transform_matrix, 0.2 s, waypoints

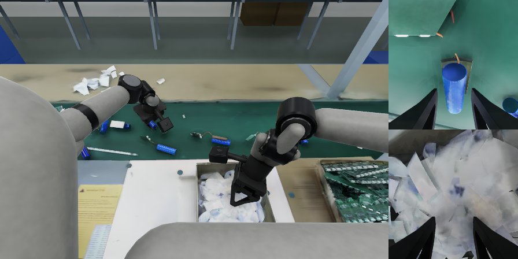R 284 -46 62, -22 34 -91, 89 -30 -33, 41. L 617 236 11, 23 22 -95, -69 73 0, 35. Base. Camera 63 60 529, 70 0 -71, 0 -100 0
right matrix: 0.388 0.895 -0.221 0.284 0.890 -0.302 0.341 -0.046 0.239 -0.329 -0.914 0.062; gripper: 0.041
left matrix: -0.689 -0.686 0.234 0.617 -0.650 0.727 0.221 0.236 -0.322 0.000 -0.947 0.011; gripper: 0.035
base: 0.000 0.000 0.000

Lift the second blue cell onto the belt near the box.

right matrix: 0.388 0.895 -0.221 0.283 0.890 -0.302 0.341 -0.046 0.239 -0.329 -0.914 0.062; gripper: 0.042
left matrix: -0.688 -0.688 0.233 0.617 -0.651 0.726 0.221 0.236 -0.321 0.001 -0.947 0.011; gripper: 0.036
base: 0.000 0.000 -0.001
